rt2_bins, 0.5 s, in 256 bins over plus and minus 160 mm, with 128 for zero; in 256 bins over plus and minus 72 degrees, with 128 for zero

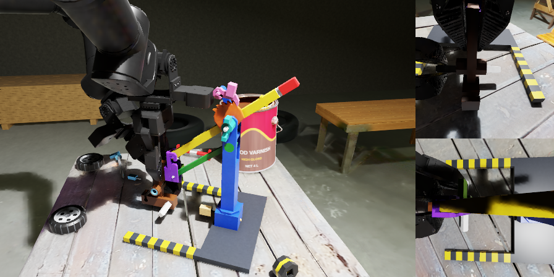R 422 25 101, 2 1 -100, -46 -89 -2, 12. L 459 61 38, 50 -53 -68, -62 33 -71, 12. Camera 424 -588 467, 16 90 -41, 99 -17 0

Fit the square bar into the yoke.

0 128 128 128 128 128 128 255 128 127 128 128 128 128 172
